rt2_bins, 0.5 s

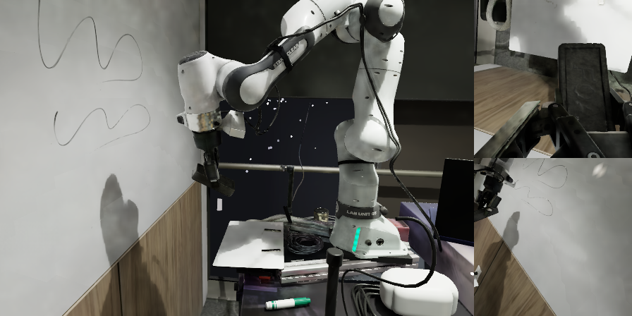R 424 97 284, -9 -30 -95, -15 95 -29, 47. Camera 261 904 526, 12 -97 -21, -99 -12 0

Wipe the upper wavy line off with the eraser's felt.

0 163 136 208 98 67 159 235
